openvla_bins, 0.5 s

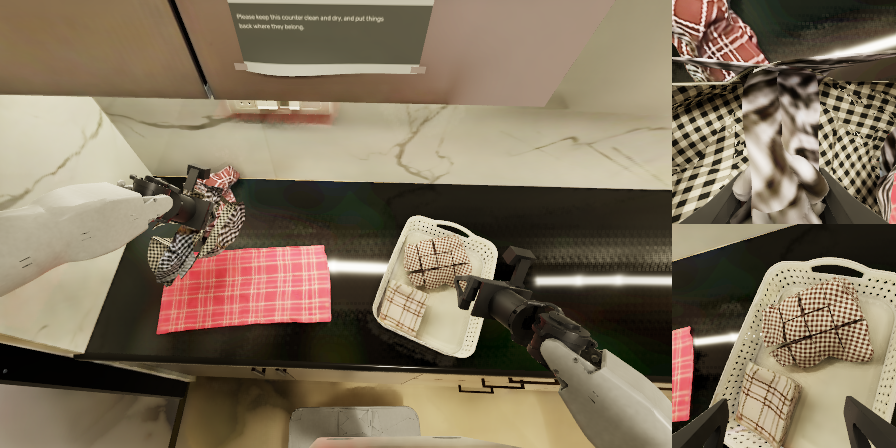R 282 121 678, -17 -24 95, 95 20 23, 71. L -323 -21 812, 10 12 99, 95 29 -13, 43. Base. Head 0 60. Camera 894, -1 -50 -87

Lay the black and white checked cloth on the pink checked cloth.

128 128 128 128 128 128 205 160 166 130 123 148 167 108 128 128 128 128 128
